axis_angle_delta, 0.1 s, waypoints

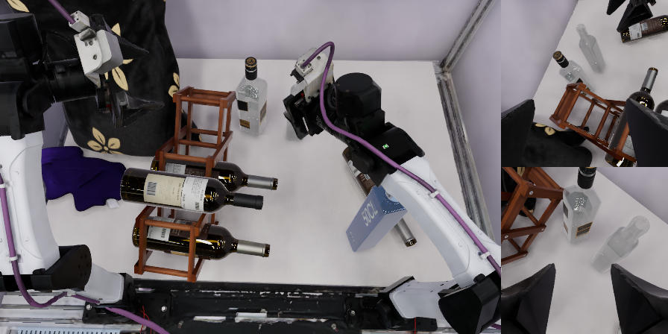R 362 -79 316, 75 55 -37, 63 -77 13, 55. L 304 180 470, 41 -88 -24, -89 -32 -32, 84. Camera -120 -7 981, 45 3 -89, 2 -100 -2

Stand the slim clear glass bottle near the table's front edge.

right position: 2.4 -2.5 -4.2; rotation: -0.10 0.97 -0.23 9.3; gripper: 5.5
left position: 0.0 0.0 -0.1; rotation: -0.12 0.99 -0.09 0.5; gripper: 8.4
